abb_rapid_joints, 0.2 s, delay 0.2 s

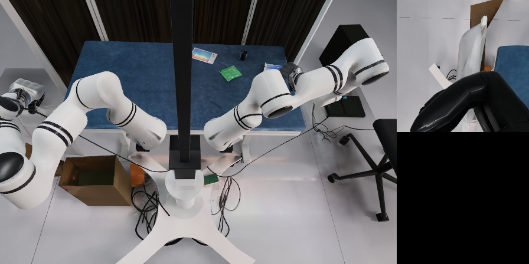R joints 23 -49 4 -91 -92 46 -21, 370 -455 134, 3 -11 -99, 87 50 -3, 52, tips -19 89 125, -31 133 143, -33 83 89, -45 83 72, -61 80 64. L joints 81 -73 -114 -126 59 -28 73, 100 531 259, -16 20 -97, 99 8 -15, 6, tips -1 99 108, 17 110 138, 23 84 90, 37 81 76, 53 79 68. Camera -391 -16 955, 51 -3 -86, 1 -100 4
T_ROB_R: MoveAbsJ [22.8,-49.1,3.7,-91.0,-92.2,46.1,-21.1], vmax, fine, tool0;
T_ROB_R: g_MoveTo 52.1;
T_ROB_R: Set_thumb [-18.6,89.3,125.2];
T_ROB_R: Set_index [-31.4,132.5,143.0];
T_ROB_R: Set_middle [-32.6,82.9,88.6];
T_ROB_R: Set_ring [-45.2,83.4,72.2];
T_ROB_R: Set_little [-61.3,80.0,63.9];
T_ROB_L: MoveAbsJ [80.6,-73.2,-114.5,-126.3,59.4,-28.4,73.3], vmax, fine, tool0;
T_ROB_L: g_MoveTo 6.1;
T_ROB_L: Set_thumb [-0.9,98.6,108.4];
T_ROB_L: Set_index [17.0,110.4,138.3];
T_ROB_L: Set_middle [23.2,83.9,89.7];
T_ROB_L: Set_ring [37.1,81.1,75.6];
T_ROB_L: Set_little [53.5,78.7,68.2];

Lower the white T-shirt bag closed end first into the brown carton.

T_ROB_R: g_MoveTo 58.1;
T_ROB_R: Set_thumb [-18.5,89.4,125.1];
T_ROB_R: Set_index [-31.4,132.1,142.9];
T_ROB_R: Set_little [-61.3,80.0,63.8];
T_ROB_L: MoveAbsJ [74.5,-78.8,-97.2,-124.5,71.3,-19.3,75.9], vmax, fine, tool0;
T_ROB_L: g_MoveTo 0.0;
T_ROB_L: Set_thumb [-0.7,98.4,109.1];
T_ROB_L: Set_index [17.0,110.2,138.2];
